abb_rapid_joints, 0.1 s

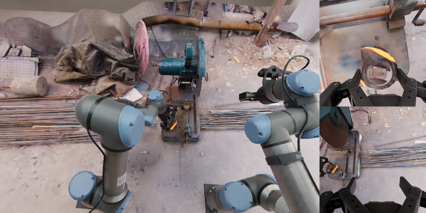R joints -72 -55 -113 -77 82 15, 375 -388 537, 45 -1 -90, 0 -100 2, 88. L joints -108 -117 -117 -32 72 79, 448 -37 119, -3 -31 -95, -99 15 -2, 75. Camera -115 12 1173, 55 1 -83, 7 -100 3
T_ROB_R: MoveAbsJ [-71.6,-54.7,-113.0,-77.2,81.5,15.2], vmax, fine, tool0;
T_ROB_R: g_MoveTo 87.6;
T_ROB_L: MoveAbsJ [-107.9,-116.7,-117.2,-31.9,72.2,79.3], vmax, fine, tool0;
T_ROB_L: g_MoveTo 75.0;

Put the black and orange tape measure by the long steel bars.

T_ROB_L: MoveAbsJ [-107.5,-114.0,-117.3,-34.7,72.2,79.8], vmax, fine, tool0;
T_ROB_L: g_MoveTo 34.9;
